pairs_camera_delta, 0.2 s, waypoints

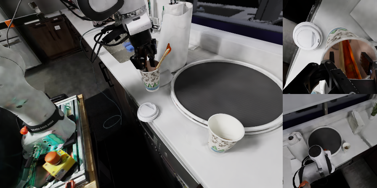R 33 -101 549, 29 70 66, 53 -69 50, 50. Camera 476, -16 -72 -68

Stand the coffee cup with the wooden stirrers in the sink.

position x=-49 y=-11 z=+25 rotation rx=+0.1 ry=-1.0 rz=-3.7 grip=+1
